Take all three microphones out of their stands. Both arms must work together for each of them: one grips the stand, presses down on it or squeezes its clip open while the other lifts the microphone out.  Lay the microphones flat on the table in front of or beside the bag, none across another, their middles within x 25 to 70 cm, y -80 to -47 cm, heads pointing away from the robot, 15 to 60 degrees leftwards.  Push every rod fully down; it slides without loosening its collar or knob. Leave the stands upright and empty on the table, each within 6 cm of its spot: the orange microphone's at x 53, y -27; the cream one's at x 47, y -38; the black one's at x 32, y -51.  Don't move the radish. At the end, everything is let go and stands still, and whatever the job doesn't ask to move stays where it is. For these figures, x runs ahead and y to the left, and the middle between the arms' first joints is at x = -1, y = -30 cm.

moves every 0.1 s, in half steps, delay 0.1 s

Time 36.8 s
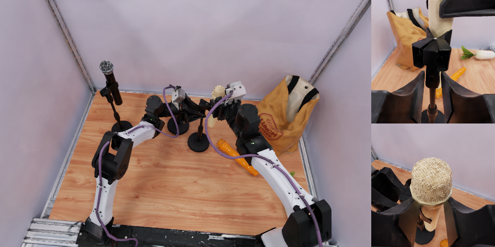C557 R533665390463507593593499537038 L525687388599484499499498400025

R499396496508498504490 L502638487470512518490
R501374496513498507490 L502656487472512517490
R502394493514500506490 L502648487472512517490
R504410492512500505490 L503654489472510517490
R506426494509502503490 L501654489472510517490
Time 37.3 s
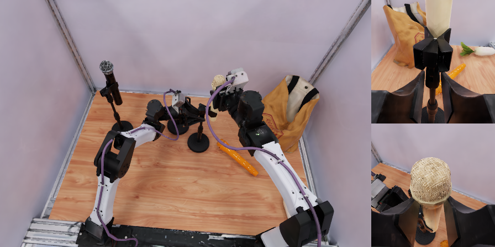C557 R532652390462507592592500538039 L525695387599484498498498400025

R509436495507502502490 L501642491472508517490
R508434493511502503490 L501650489470508518490
R510438491511502503490 L501654489470508518490
R510446493511502503490 L500656487468510518490
R512448492513502502490 L500642487468508518490
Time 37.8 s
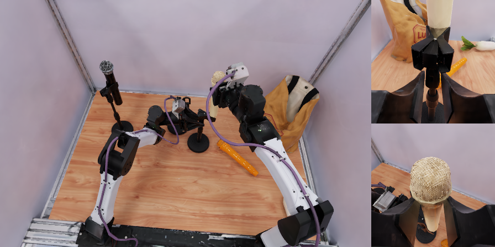C557 R531649391461509592592501539038 L525704387599485497497498400025

R512454492513504502490 L500640485466510519490
R512462492511504503490 L499630484462510520490
R512472492509504501490 L498620482460510521490
R512476492506504500490 L498618482460510521490
R512476492506504500490 L498622480458510521490
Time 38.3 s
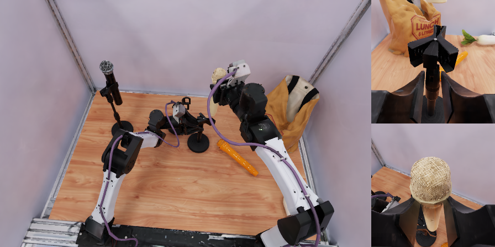C557 R531645391461505592592501539038 L525710387599486497496497400025

R512478492506504500490 L497610484462510520490
R510480493 L498600486467508516490
R508484493 L499580490474506512490
R505492496 L498562494480504508490
L499550498485502507490
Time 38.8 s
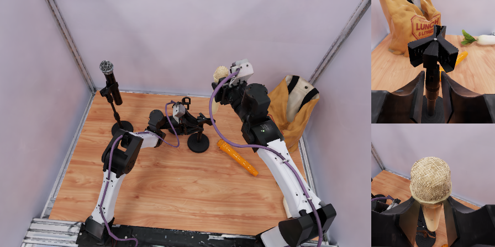C557 R532641389462502593593500538038 L525710387599486497496497400025

R501510504 L499546498487500506490
R499512504 L500538500490500503490
R499512504 L501530502492498502490
R497512503 L502524506494498502490
R499512504 L502518508496498499490
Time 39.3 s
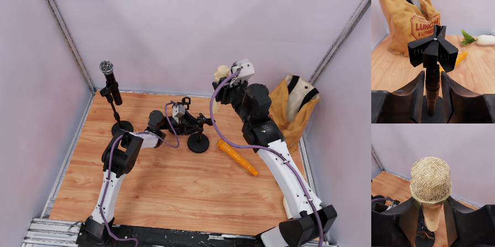C557 R533641389463501593593500537038 L525710387599485497496497400025

R499512503 L500512508497496499490
R499512504 L501508510501496497490
R497512503 L501504510501496497490
R497510503 L502500512503494497490
R497510503 L502500512503494497490
R499510503 L502502512503494497490
R499510503 L502502512503494497490
R499510503 L502502512503494497490
R497510503 L502500512503494497490
R499510503 L502500512503494497490
R499510503 L502502512503494497490
R499510503 L502500512503494497490
R498508501 L502502512501496497490
R498506501 L502502512
R500506500 L501502510
R500506500 L501500510
R500506500 L501500510
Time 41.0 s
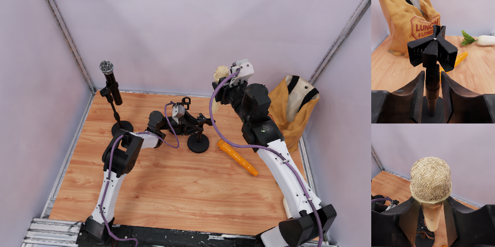C557 R533642390463502593593500537038 L525710387599485497496498400025

L502500508
L502502508
L502502508
L500502508
L500502508
L500500508
L502500508
L502502508
R506502500496498499490 L502500508502496499532
R515506500492496496490 L500500506502496499532
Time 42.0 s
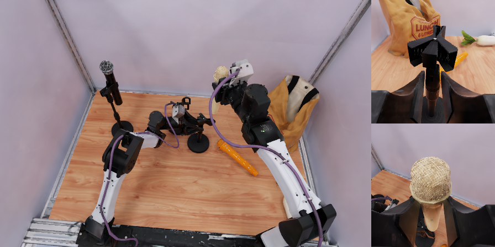C557 R533643390463503593593500537038 L525711387599485497496497400028

R532514496483492493490 L499496504502496499527
R549516497477490488490 L499460503515496493500
R567518494470486484490 L494436502522496489500
R574518490465480482490 L489432499524494488500
R574528481460476479490 L470432499524490488500
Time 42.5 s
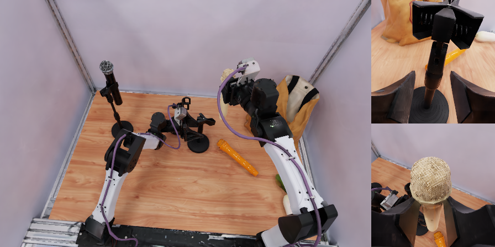C557 R543647391461519590592500540038 L525719387599490498497486401056

R571542478456472478490 L454428500524484488500
R556560472453472477490 L428414505529478487500
R547572469453472477490 L410390513537472484500
R523558468466478483490 L427374521543476483500
R513564467468482485490 L426372519545476484500
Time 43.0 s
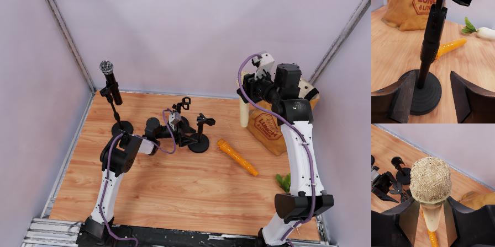C557 R557656391456545578587500550038 L514724385599493508507479402056

R509566468472484484490 L426378510543476484500
R509572476474486483490 L410386501540474488500
R512580484473488481490 L401380504540472488500
R515586487473490479490 L396376509543472489500
R517594486470490478490 L399376506543474489500
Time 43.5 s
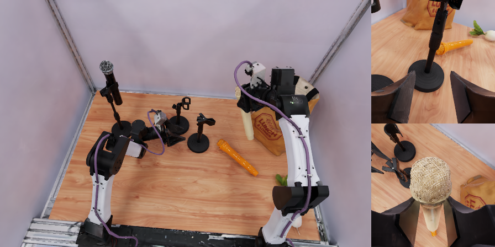C557 R558670388456561565583500556038 L500720384597493522520480404056

R517600488468492477490 L402382501541474491500
R517604486468492477490 L403386497539474492500
R519604486468492477490 L400390495540474494500
R518602484467492475490 L401390497541474496500
R516602483467492475490 L401392497539476496500
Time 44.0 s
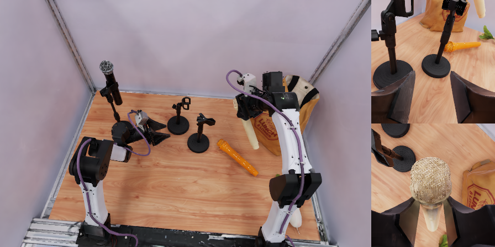C557 R562688388462577552581500559038 L482714384593492536535482408056

R514602483467492475490 L403396492539476498500
R511602480467492475490 L405398490537478499500
R512600479465492475490 L404402486535478499500
R512602477465490475490 L405402490536478501500
R514602477465490475490 L407404489534480502500
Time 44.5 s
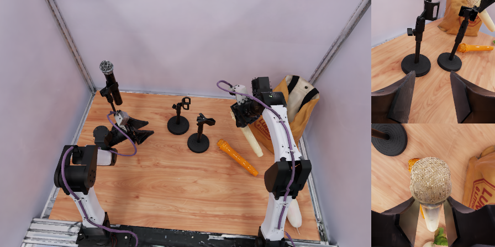C557 R565708387472590535579500562038 L463708385585491552550485415056

R514594479467490475490 L410404494532482503500
R514590479468492477490 L413406498530482503500
R512588479468492477490 L415408501528482504500
R513584481468492477490 L413408504526482504500
R512570484471492475490 L414404508525482507500
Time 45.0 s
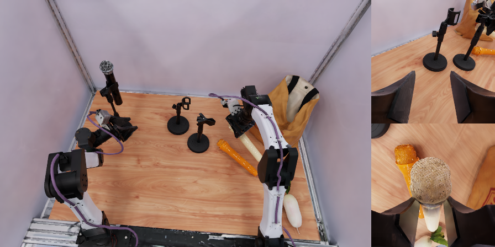C557 R567728386483597515576503564038 L446704387577490563562487422056

R512560484472490477490 L413400510527482506500
R509540481478492482490 L412396513528482508500
R509524481481494487490 L416398512528482508500
R507504477486496490490 L440408504526488509500
R503490482491496492490 L448410501524490509500
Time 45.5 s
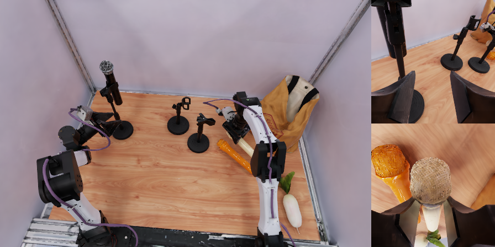C557 R569740386492600504575503566038 L429699391568489573572487431056

R501486483492496496490 L456412499524492509500
R499486484492496496490 L453410502526490511500
R497486484493496498490 L458412498526490511500
R497488484492498496490 L466416498524492511500
R497492484493498498490 L472418496524494511500
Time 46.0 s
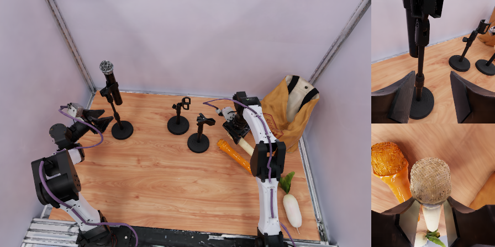C557 R569738385493600504574503567038 L422697393564490576575486435056

R500496485493498498490 L472416496525494513500
R500500487 L474418496527494513500
R502502493 L475420495527494513500
L479420494527496513500
L481420493527496513500
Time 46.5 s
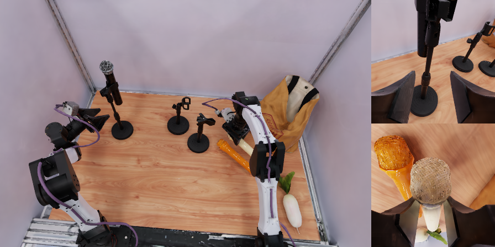C557 R569738383494600500573505568038 L418695394562490578576486437056

L479422494525496513500
L485426492525496513500
L489428493524496511500
L493428492525498513500
L493428492525498513500
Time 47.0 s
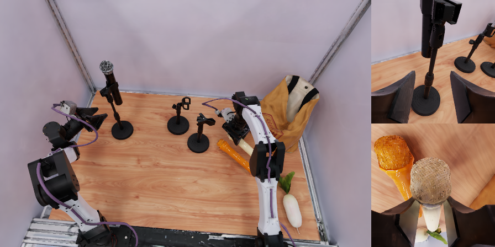C557 R569738383494600500573505568038 L417694394561490578577486438056

L493428492525498513500
L493426492525498513500
L493428492525498513500
L497440490523498512500
L500464494515500508500
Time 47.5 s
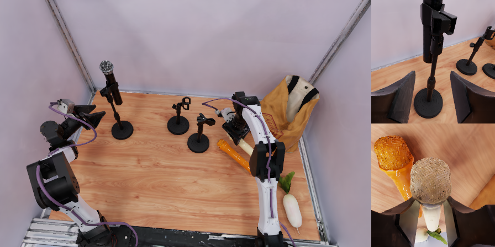C557 R569738383493600501573504568038 L416687394561486578578495438056

L501490497505500503500
L500506500
L499510503
L501510502
L499510503
L498510501
L500508500
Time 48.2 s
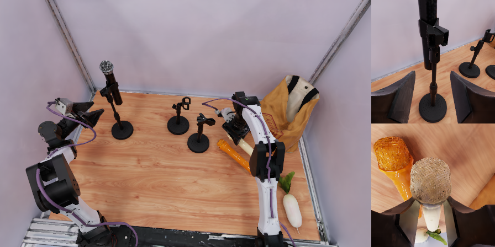C557 R569738384493600501573504568038 L416684393561484577578499438056

L500508500
L500508500
L500508500
R500502500 L504508507
R500506500 L508508512
R500516500 L523508526
R501524502 L532506542
R501530504 L545504557
R500530508 L547504565
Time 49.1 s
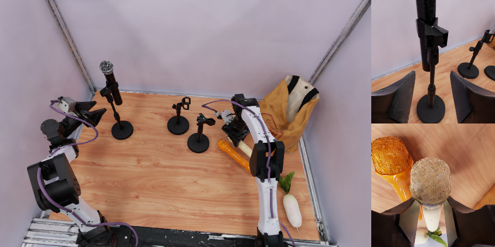C557 R569742382494600498573506568038 L420685397563485576577497436056

R499526511506500500490 L535504560
R499522511506500500490 L527504554500494500500
R500510513506500500490 L515504541500494500500
R499502511506500500490 L510502532
R499496511506500500514 L507502521
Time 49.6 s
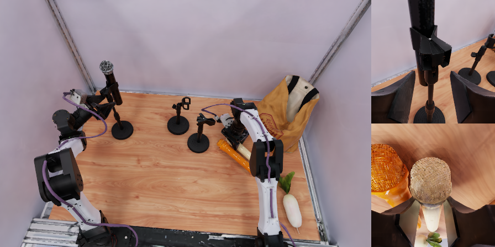C557 R570748382495600498574505568038 L426686404562485577577496437056

R499496509506500500511 L505500517
R497494509507500502510 L504500513
R498494507 L504500513
R497480509 L506500513
R497470509 L506500513
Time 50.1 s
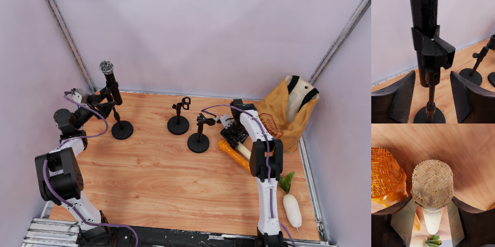C557 R570749382495600499574505568049 L426686405561485577578496437056

R497442509 L505500511503498501460
R497414509 L502500508502498499460
R498390507507502502500 L499498504500498500465
R497384499 L499498503500498500485
R500410485 L499498503500498500484
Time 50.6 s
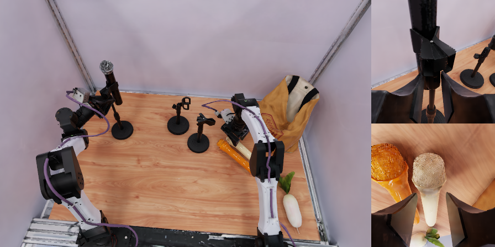C557 R569738386494600504573502568049 L427686406561485577578497437025

R501416470504504505518 L499490503502498499484
R501430456505506509518 L501480502504498501490
R501426441517510514513 L505458496509498501490
R494396454540514521500 L510434493516498503490
R493384463556518526500 L525420480518502503490
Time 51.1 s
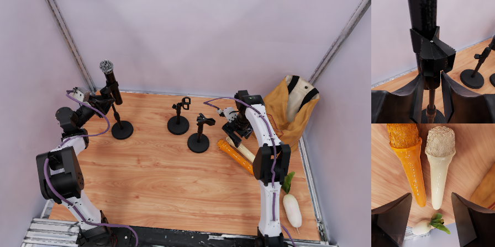C557 R570727375493600504574503567066 L427686407561486578578496438025

R491384478566520530500 L542406466522506504490
R493398485566522532500 L564408449522514504490
R491412484563522533500 L584412432522522504490
R490416482559520534500 L592414419524526503490
R488410483559520534500 L594416412526528502490
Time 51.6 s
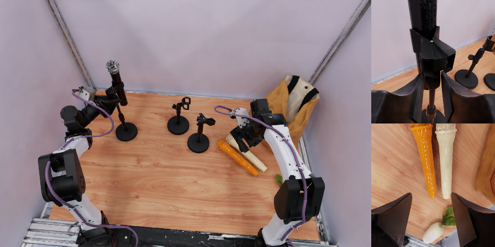C557 R570710363482591537581493558066 L436686404565488575575494434025

R490402482561520534500 L592416411526528502490
R489402478560520532500 L591416409528528502490
R490402476558518532500 L591416409527528500490
R492402475558518532500 L589416409527530500490
R494402475558518532500 L587416410529530499490
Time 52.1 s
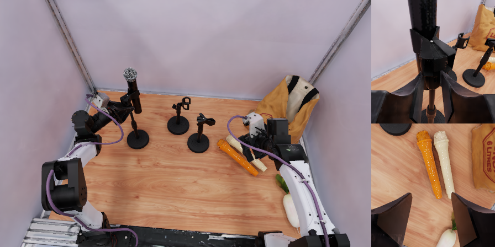C557 R569696353475571566588488546066 L453686393575489565565493424025

R493404471556518533500 L585416409529528499490
R492400469556516533500 L583418409530528497490
R494400468556516533500 L582418407530528497490
R496400468556516533500 L579418411530526495490
R498400465556518533500 L577416411530526495490
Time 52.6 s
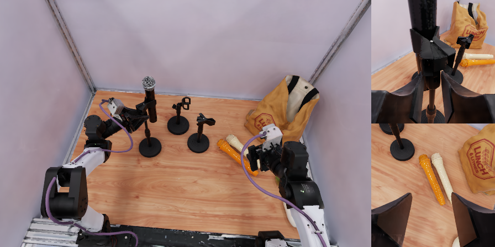C557 R569682342474543586594490534066 L469685383585489552552492415025

R499400465554518531500 L576416414530526495490
R501398464554518531500 L574418414531524492490
R499408471548516527500 L571416417533524492490
R501418477543516524500 L569418418532522490490
R503440491529512520500 L566416423532522488490
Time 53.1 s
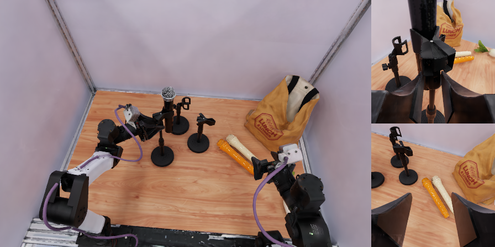C557 R568668332477512596597495524066 L486685371592489537536491407025

R506452498522512516500 L567416425532520488490
R508462506516510512500 L567416433531520486490
R504470507513506508500 L569416439531522486490
R504474507511504507500 L573416450531524484490
R502474508511504507500 L577416464531524484490
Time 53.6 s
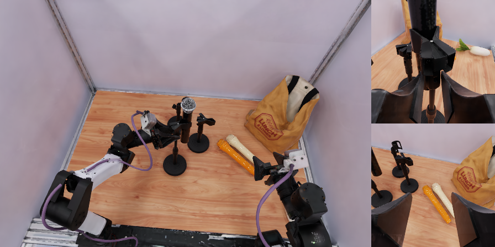C557 R568666332480507598598498520066 L501685360597489522521491403025

R502474506511502507500 L582416475530526482490
R502474506511502507500 L582416475530526480490
R502476506510502505500 L582416473528528481490
R499484504508500504500 L582418468528528481490
R501490502 L582418466525530480490
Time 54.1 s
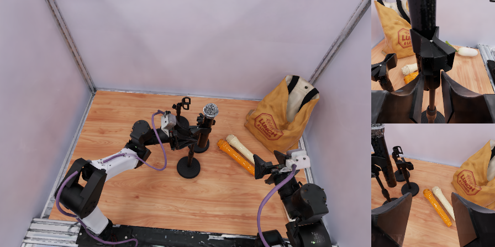C557 R568663332480502598598499520066 L519686357599489506505492400025

R501498502 L580418462523532480490
L580420462523534480490
L580420461521534479490
R500504500 L579420459519534480490
R500504500 L577420457517534480490
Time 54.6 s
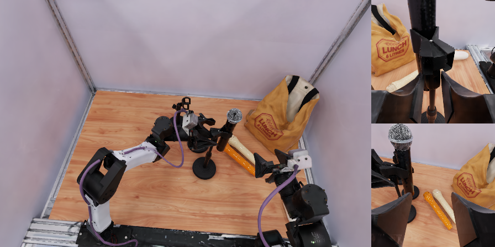C557 R568662332481500598598500519066 L538686355598487488487494401025

R498504501 L575422458517534480490
R498504501 L573422459516534483490
R498504501 L560432463514530483490
R498504501 L548442464510528486490
R498504501 L520442471510520486490
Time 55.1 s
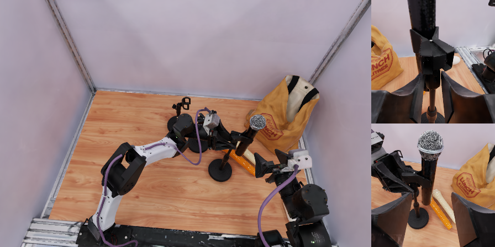C557 R569662332481500598598500519066 L554686351595486471470495405025

R498504501 L505456475507516489490
R498504501 L495468478506512492490
L495476478505512494490
L495476478505510494490
L494484481503510495490
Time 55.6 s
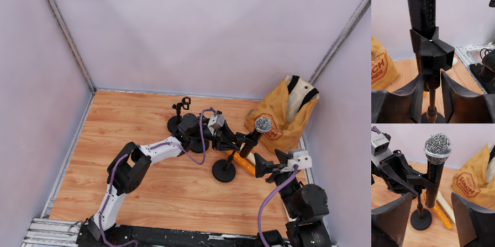C557 R569662332481500598598500519066 L556686350593485467466496406025

L494490481501510497490
L494496481499510498490
L494502481498510501490
L497504482498510501490
L497508482496508501490
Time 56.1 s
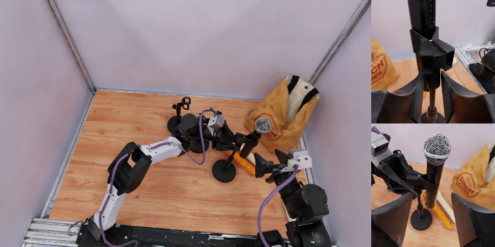C557 R569662332481501598598500519066 L556686349593485466465497406025

L497512482497508503490
L495512483497508503490
L497512482497508503490
L497512482497508503490
L497512482497508503490
L497512482497508503490
L497512482497508503490
L497512484495508504490
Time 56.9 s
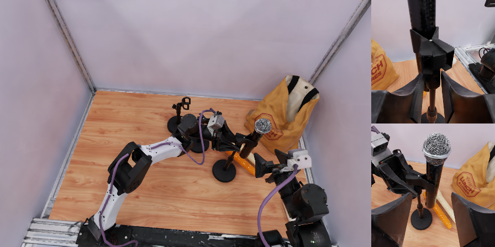C557 R569662333481501598598500519066 L556686349592485465464498407025

L496512487495506504490
L496512489495504504490
L500510492493504504490
L500510494494504506490
L501510496494502506490
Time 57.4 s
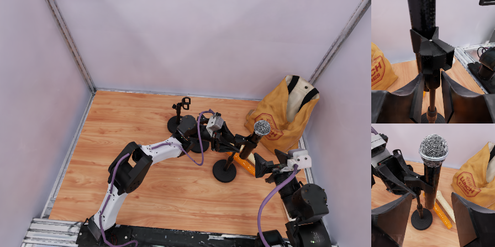C557 R569662333481501598598500519066 L555686348592484464463499407025

L501510496494502506490
L501510496494502506490
L501510496494502506490
L501508496494502506490
L501508497494502506490
L501506496495502504490
L501506496495502504490
L501506497495502504490
L501506497495502504490
L501506497495502504490
L501506497
L501506497
L501506497
L501506497
L501506497
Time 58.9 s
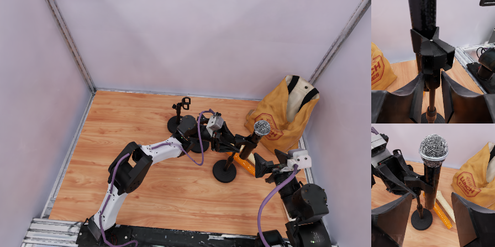C557 R569662333481501598598500519066 L555686348592484464463497407025

R500500506 L499506498
R498500513 L499508498
R494502533 L499510498
R491500551 L499514498
R485496567 L499516498
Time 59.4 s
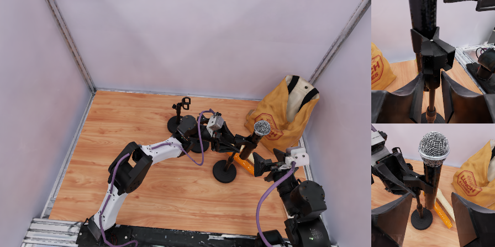C557 R568665336481505598598500519066 L555686348592484464463497407025

R485488574506500500500 L497520499
R487478567511502501500 L497520499
R493470559513502502500 L497520499
R497460539518504503500 L498520501
R501454525520504502500 L498520501
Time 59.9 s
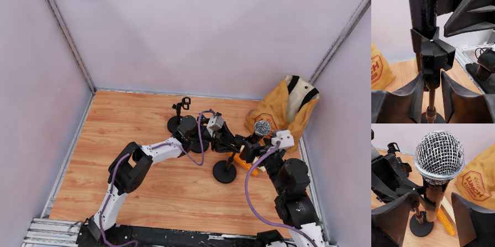C557 R564670349479511597598500521066 L555686348592484463462496407025

R504452513518504503500 L498518501
R505460509515504502500 L499518498
R506462505513504502500 L500518500
R507460502513504502500 L500518500
R506460500513504502500 L501516502
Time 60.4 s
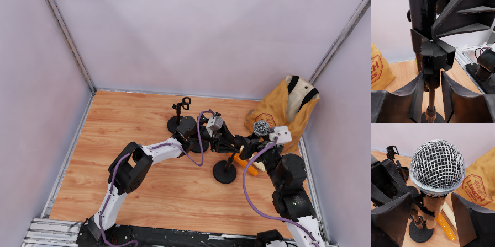C557 R564669351479509597598500521066 L555687347592483463462496407025

R506462500513504502500 L501516502
R504462501513502502500 L501516502
R504464501513502502500 L501516502
R504468501511502501460 L501516502
R504474499507502502460 L501516504
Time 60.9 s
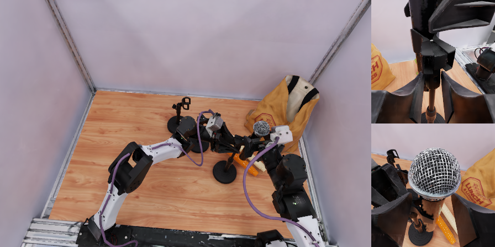C557 R564667352480505598598500520055 L555687347591483463462497408025

R504478499504502501462 L501526502496502508490
R504480499504502499481 L500534500493502513490
R504464499504502501482 L499554496489504518490
R504448501504502501482 L498574494484508524490
R504424499506502500490 L498596492482508524490
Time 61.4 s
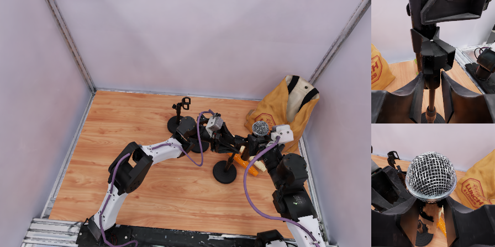C557 R564666352480507598598500520036 L555687347591483463462497408025

R504402499509502501490 L498620492481508527490
R503382497513500502490 L497640490481508527490
R501384497513500502490 L497652490483510526490
R501396496511500503490 L497660490483508526490
R499404496511498503490 L497660490484508524490
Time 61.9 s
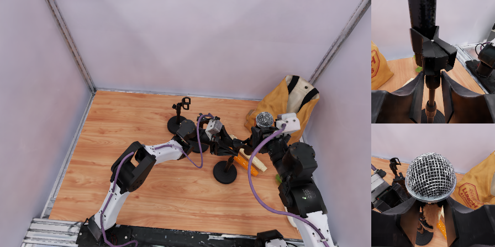C557 R564652352481508598598500519037 L555695347591484463461496408026

R503424495511500503490 L495656489484508524490
R503438495513500502490 L494650487482508524490
R500454494513498502490 L491638486481508527490
R501476496506498500490 L490620482481510527490
R499492498 L490604482481510527490
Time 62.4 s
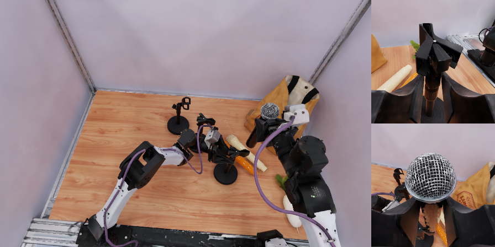C557 R564643352481504598598500519036 L555710347591485462461493408026

R499494498 L491612484478510530490
L491612484478510530490
L491612484478510532490
L492596488481508527490
L493582492486506521490
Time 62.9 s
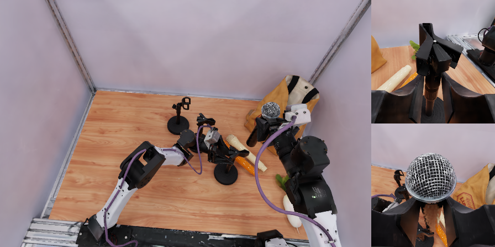C557 R564642352481503598598500519036 L555710346591485462460493408026

R500504500 L496562495490504516490
R500504500 L497550497495502510490
R500506500 L498540501496500508490
R500504500 L499530503499498504490
L501528502
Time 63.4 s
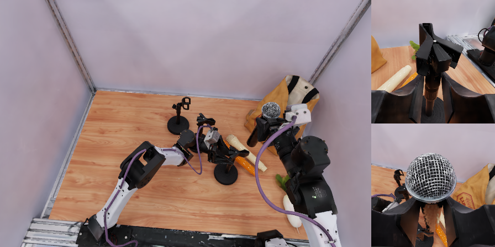C557 R564642352480503598598499520036 L555710346591484462460493408026

L501522504501498502490
L501516504503496501490
L502510506504496499490
L502506508505494496490
L503500510507494496490
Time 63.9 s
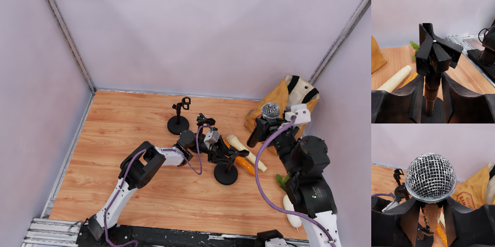C557 R564642352480504598598499520036 L555710346591484462461494408026

L503496510508494493490
L503496510508494493490
L503494510508494493490
L503494510508494493490
L503494510508494493490
L503494510508494493490
L503494510508494493490
L503494510508494493490
L503494510508494493490
L503494510508494493490
L503494510508494493490
L503494510508494493490
L503494510508494493490
L503494510508494493490
L503494510508494493490
L503494510508494493490
R502502508 L503494510508494493531
R504506513496498499490 L502494508508494493531
R510512532489494497490 L502490508510494493527
R515518548482488495490 L498448521521490481500
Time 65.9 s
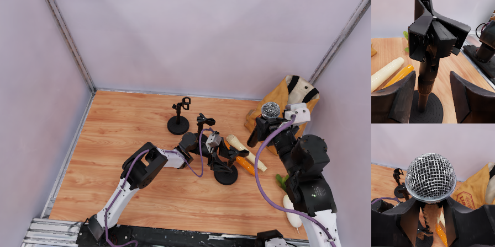C557 R565642354480505598598500520036 L555720342591490460459481411056

R520528563474482491490 L493416531527486473500
R515540569467476489490 L488416529527486473500
R511546570463472488490 L471416534528482475500
R509548569461468489490 L456414541528476475500
R509548564461468489490 L436406549528470477500
